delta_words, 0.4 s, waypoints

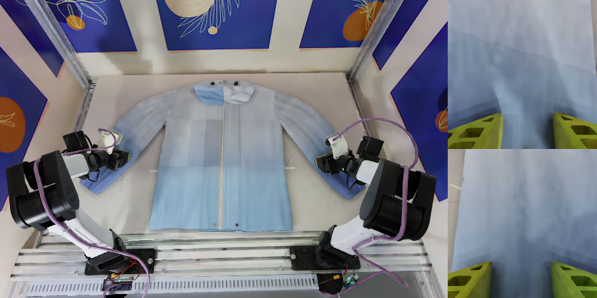R 359 834 459, -26 71 65, 91 -3 40, 40. L -386 835 481, 27 71 65, 92 0 -39, 34. Camera 857, -1 86 51, 100 1 0

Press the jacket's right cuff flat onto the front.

R right 3 down 3 away 2 cw 2 tipleft 1 close 14 L right 0 close 34
